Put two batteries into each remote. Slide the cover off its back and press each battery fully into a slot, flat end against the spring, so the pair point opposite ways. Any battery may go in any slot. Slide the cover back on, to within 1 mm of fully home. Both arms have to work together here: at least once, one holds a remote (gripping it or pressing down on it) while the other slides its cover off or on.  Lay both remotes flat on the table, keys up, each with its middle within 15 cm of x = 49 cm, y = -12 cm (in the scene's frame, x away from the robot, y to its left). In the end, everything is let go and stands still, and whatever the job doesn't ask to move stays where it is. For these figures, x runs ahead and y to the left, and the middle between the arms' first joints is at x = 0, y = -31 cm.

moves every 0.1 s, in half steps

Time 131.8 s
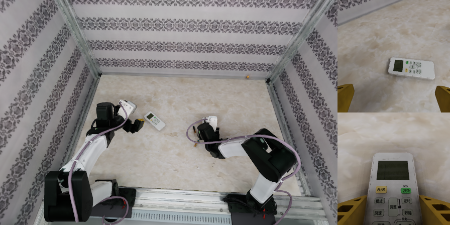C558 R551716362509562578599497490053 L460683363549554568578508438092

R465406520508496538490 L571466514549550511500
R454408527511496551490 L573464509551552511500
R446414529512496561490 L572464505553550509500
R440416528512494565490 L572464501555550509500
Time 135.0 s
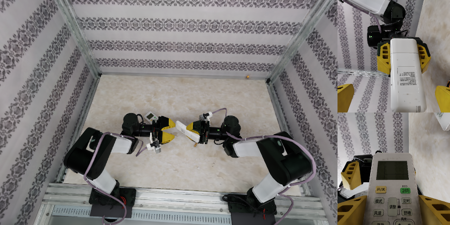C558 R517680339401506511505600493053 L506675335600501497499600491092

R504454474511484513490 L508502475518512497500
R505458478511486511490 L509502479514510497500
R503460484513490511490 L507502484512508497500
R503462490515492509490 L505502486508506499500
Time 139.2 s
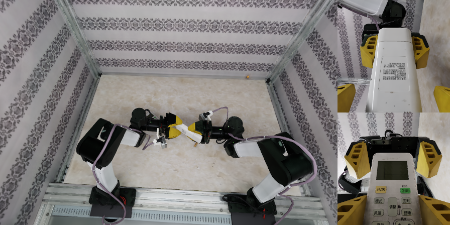C558 R518674335400500505500600497053 L514675339599499489501600497089

hold
hold
hold
L498496498
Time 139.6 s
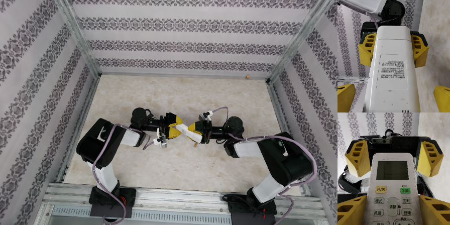C558 R518674335400500505500600497053 L514676340599500490500600496089

L498494498
L498494498
L500494498
L500494498502500498460
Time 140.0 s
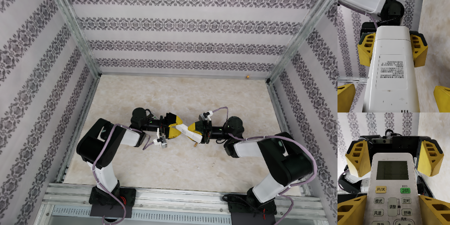C558 R518674335400500505500600497053 L514676340599500490500600497079

L500494498502500498460
L498494498502500498468
L498496498500500498485
L500496498500500498485
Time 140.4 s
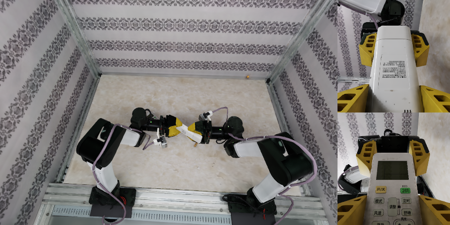C558 R518675335400500505500600496053 L514676340600500490500600497053

L500496496500500498485
R500498500502500500531 L500496498
R500498500502500500531 L498496498
R500498500502500500522
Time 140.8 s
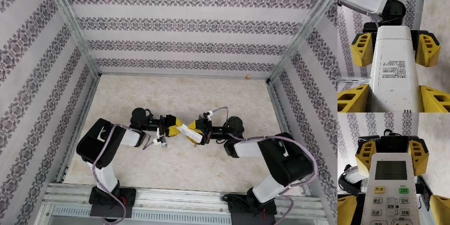C558 R518674335400500505500600497082 L514675340599499490501600498053

hold
L500504498
L500506498
R506502504 L498506496
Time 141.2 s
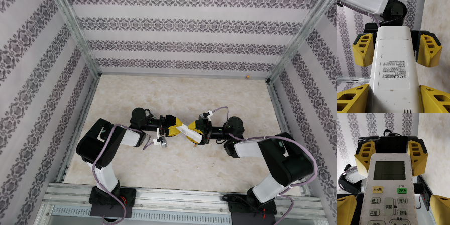C558 R518674335400500505500600497083 L514674340599498490501600498053

R510502505 L496506494
R525500510 L491504491
R537500516 L489500485
R543500515 L487502485496500502490
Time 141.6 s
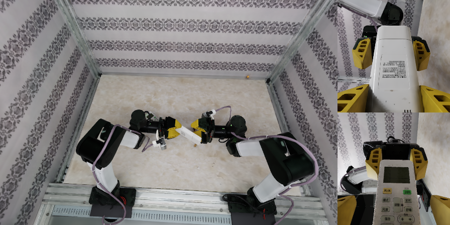C558 R522674338400500507500600497083 L513677338600499490500600495053

R541500513 L487502487494498504490
R529500508 L488516497483496511490
R518500505 L488534505471494516490
R501500510504498496500 L491552513459492523490
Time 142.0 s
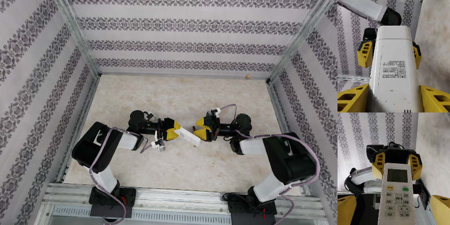C558 R526674339400500507500600498083 L512677337600502491497599488053

R489498519508500494500 L491564515454490527490
R478500531515506485495 L489566513452490529490
R468502538521510477495 L487560511452490529490
R458514533524510466493 L486552507452490529490
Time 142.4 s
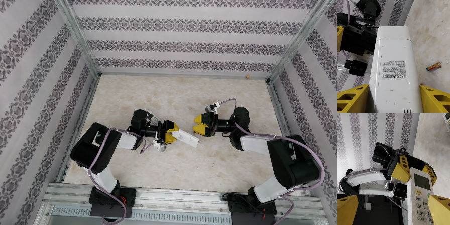C558 R524670343400504508505599510078 L510688338599514496485592463053

R456530527525512458500 L486544503454492529490
R461550511523510452500 L484534495456494529490
R466564498523508448500 L481532489454496529490
R471568484525502446500 L477532481452496529490
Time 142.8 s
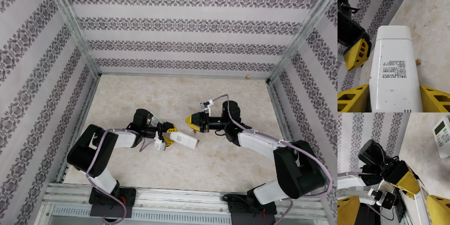C558 R516673345403522513525594525075 L508694337596527497475579443053

R474564476527500446500 L474532474452498529490
R480560465529496448500 L472532466450498529490
R482558461531492448500 L469528460450500529490
R485554457531490448500 L469526454450502527490
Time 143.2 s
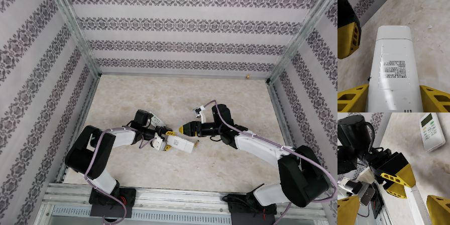C558 R512680339409540514542582538075 L504699334592539493468561428053

R487550455531488448500 L467524448450502527490
R493544452531484450500 L466522442449502525490
R495540450531482452500 L464518436447502525490
R497540450533482452500 L464514434447504525490
